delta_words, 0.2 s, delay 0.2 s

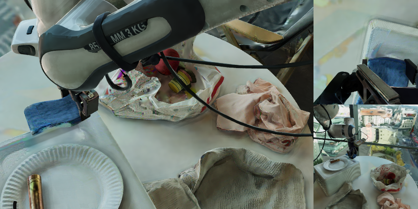R -167 624 562, -6 100 7, 66 9 -75, 60. Camera 846, 0 74 67, 100 0 0

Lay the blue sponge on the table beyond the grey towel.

R left 1 up 1 away 1 tipaway 0 close 39
